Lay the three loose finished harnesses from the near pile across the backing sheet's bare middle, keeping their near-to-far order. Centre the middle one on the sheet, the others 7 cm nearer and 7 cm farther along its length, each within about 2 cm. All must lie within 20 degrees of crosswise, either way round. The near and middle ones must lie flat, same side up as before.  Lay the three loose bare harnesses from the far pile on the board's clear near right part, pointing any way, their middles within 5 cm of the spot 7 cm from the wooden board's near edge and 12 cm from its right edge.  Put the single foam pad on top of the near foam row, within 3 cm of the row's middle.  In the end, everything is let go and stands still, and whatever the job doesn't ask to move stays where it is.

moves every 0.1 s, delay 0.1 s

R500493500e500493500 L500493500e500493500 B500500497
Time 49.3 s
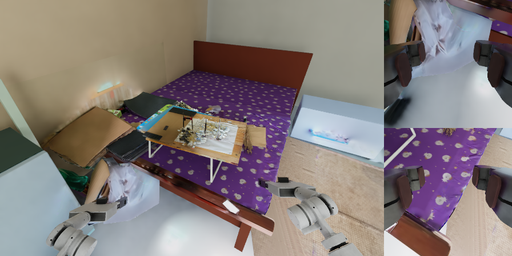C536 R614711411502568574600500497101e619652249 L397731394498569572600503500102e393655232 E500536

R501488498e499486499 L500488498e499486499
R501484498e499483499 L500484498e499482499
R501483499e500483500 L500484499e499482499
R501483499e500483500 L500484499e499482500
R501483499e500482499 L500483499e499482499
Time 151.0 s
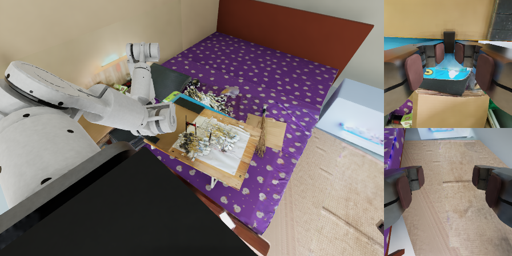C550 R702706280554568550568500427101e592647162 L434706429500600500446500416029e453625357 E545550

hold
hold
hold
hold
hold
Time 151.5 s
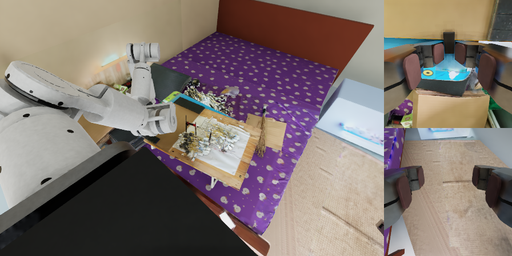C550 R702706280554568550568500427101e592647162 L434706429500600500446500416024e453625356 E545550

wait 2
L500498500
L499495501
L500489501
L500484500
L505486494
L510491488
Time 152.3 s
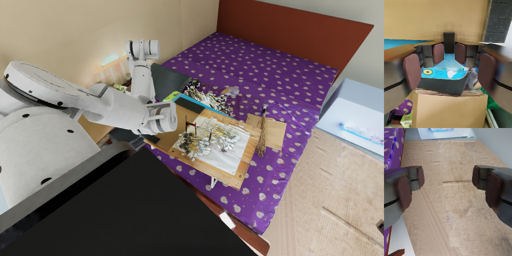C550 R702706280554568550568500427101e592647162 L434702428500600499447499415024e454624357 E545550

L512495486
L511497485
L506499491
L502500498
hold
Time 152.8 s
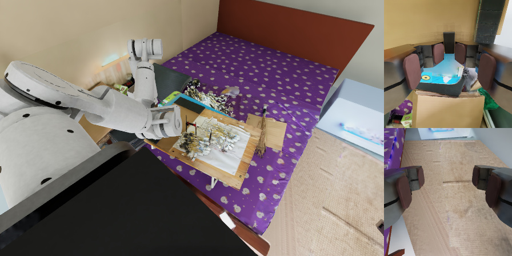C550 R702706280554568550568500427101e592647162 L439699422500600499447500415024e458626352 E545550

hold
L499499489501500501500
L497499478502500502500
L497500471502500503500
L496499467502500504500
L497500468502501503500
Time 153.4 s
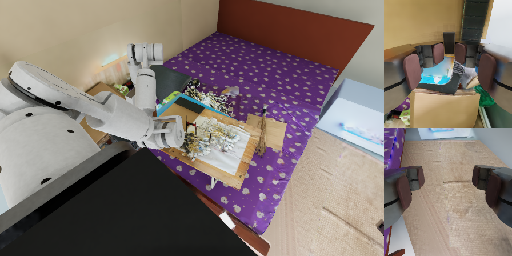C550 R702706280554568550568500427101e592647162 L437698413496600503447500415024e461630345 E545550

L497502471502501503500
L499506483
L500510492
L500507496
L500502499e505498498
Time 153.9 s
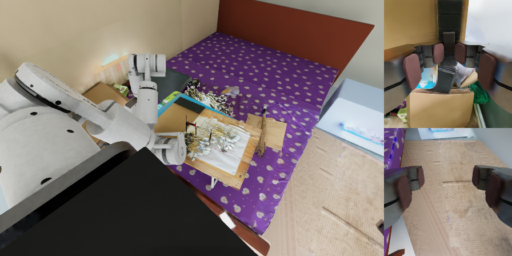C550 R702706280554568550568500427101e592647162 L436700403492600504446500416024e463635333 E545550

Le506497500
hold
hold
hold
L500500500500500500508
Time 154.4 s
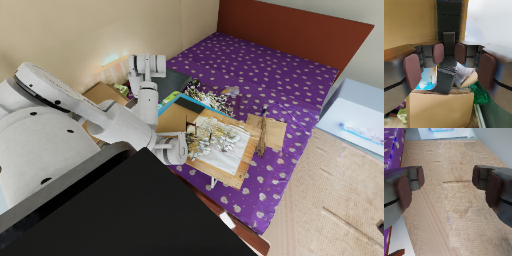C550 R702706280554568550568500427101e592647162 L436701403492600504446500416024e464635333 E545550

L500499500500500500508
L500498500500500500509
L500498500500500500513
L500496500500500500507
L500494500500500500507e507495503
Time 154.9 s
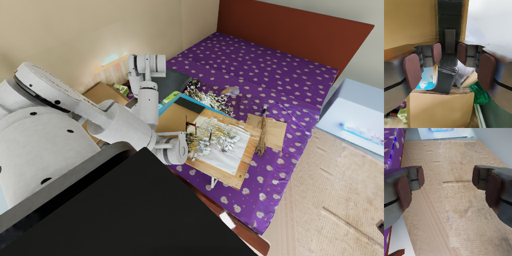C550 R702706280554568550568500427101e592647162 L436700403492600504446500416042e464634333 E545550

L500488500e508493506
L500484500
L509479500
L517476499
L533474497500496498509
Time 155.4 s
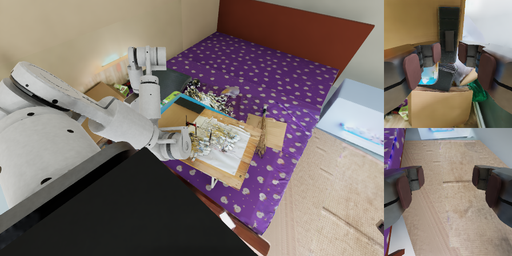C550 R702706280554568550568500427101e592647162 L438693402492600504446499416043e468630336 E545550

L546474495499491496509
L558483495498485493505
L564493494497480491505
L561499491496479491500
L556502493497480492505
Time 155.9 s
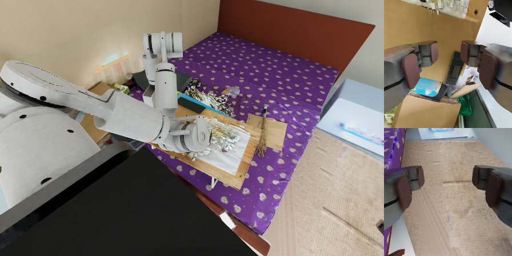C550 R702706280554568550568500427101e592647162 L465684399502600500471500404055e483620336 E545550

L537511495498489495500e507499487
L519519496499497498500e495512489
L506512498
L501504498
hold
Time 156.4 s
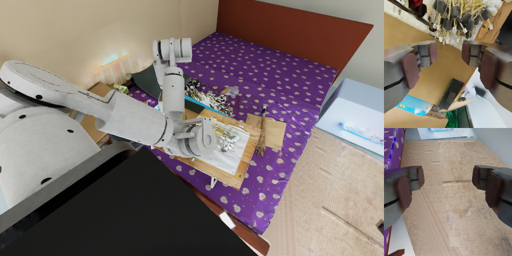C550 R702706280554568550568500427101e592647162 L478689397508600498486499401058e487618331 E545550

hold
hold
hold
hold
hold
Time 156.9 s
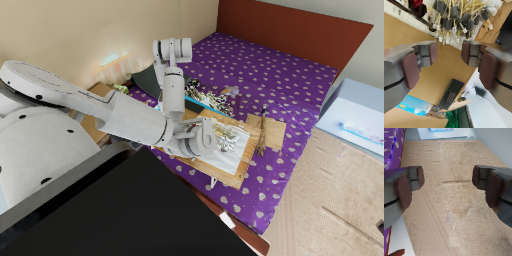C550 R702706280554568550568500427101e592647162 L478689397508600498486499401057e487618331 E545550

hold
hold
hold
hold
hold
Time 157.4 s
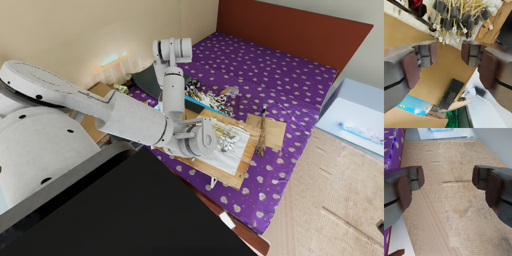C550 R702706280554568550568500427101e592647162 L478689397508600498486499401057e487618331 E545550

hold
hold
hold
hold
hold
